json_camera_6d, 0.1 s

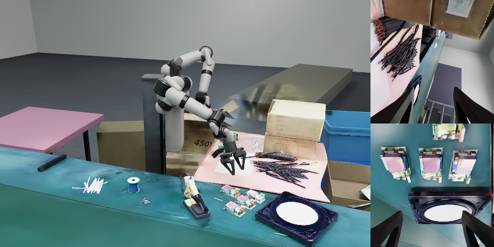R 235 209 1494, 31 95 4, 70 -25 66, 66. L 276 -9 1973, 87 35 -35, 25 -92 -30, 44. Base. Camera 863, 0 -94 -34
{"right": {"position": [0.235, 0.209, 1.494], "rotation": [-0.642, 0.176, 0.746, 0.703, -0.253, 0.665], "gripper": 0.066}, "left": {"position": [0.276, -0.009, 1.973], "rotation": [0.424, -0.169, 0.890, 0.253, -0.921, -0.296], "gripper": 0.044}, "base": [0.000, 0.000, 0.000]}

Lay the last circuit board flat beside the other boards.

{"right": {"position": [0.233, 0.210, 1.496], "rotation": [-0.644, 0.169, 0.746, 0.703, -0.252, 0.665], "gripper": 0.068}, "left": {"position": [0.276, -0.009, 1.973], "rotation": [0.424, -0.169, 0.890, 0.253, -0.921, -0.296], "gripper": 0.044}, "base": [0.000, 0.000, 0.000]}
